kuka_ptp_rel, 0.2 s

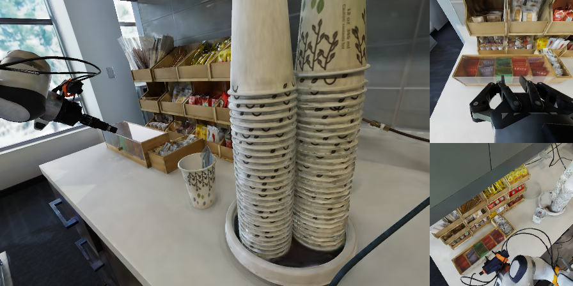R joints -33 -15 64 -145 -97 166 -51, 481 271 132, 77 1 -63, -1 -100 -2, 47. Camera 209 -508 331, 66 65 -38, 66 -74 -11

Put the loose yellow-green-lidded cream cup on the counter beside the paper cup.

PTP_REL {A1 -1.70, A2 2.22, A3 0.12, A4 1.76, A5 -4.74, A6 -1.08, A7 2.05}
